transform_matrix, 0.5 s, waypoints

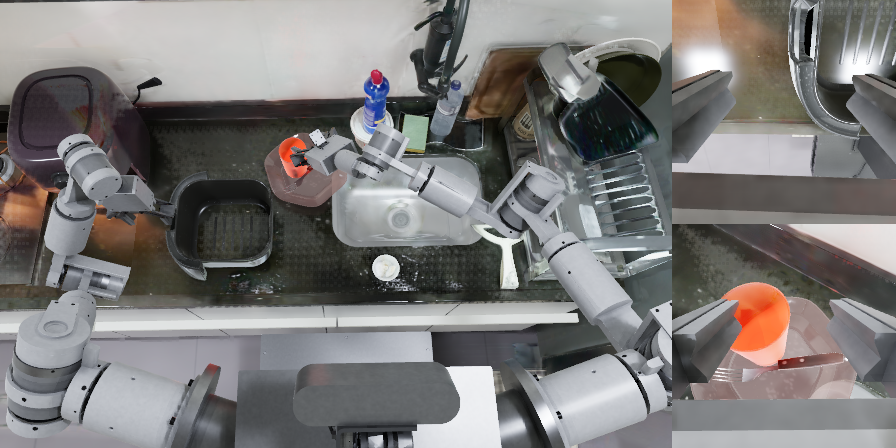R 616 106 160, 58 41 -70, 58 -81 0, 61. L 392 468 205, -1 -1 -100, -1 -100 1, 74. Camera -14 37 1298, 34 0 -94, -1 -100 0
right matrix: 0.571 0.582 0.579 0.616 0.411 -0.813 0.412 0.106 0.710 0.003 -0.704 0.160; gripper: 0.061
left matrix: 1.000 -0.011 -0.006 0.392 -0.011 -1.000 -0.011 0.468 -0.006 0.011 -1.000 0.205; gripper: 0.074

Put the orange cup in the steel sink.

right matrix: 0.573 0.576 0.584 0.640 0.409 -0.818 0.405 0.118 0.711 0.007 -0.704 0.111; gripper: 0.062
left matrix: 1.000 -0.010 -0.005 0.392 -0.011 -1.000 -0.012 0.467 -0.005 0.012 -1.000 0.205
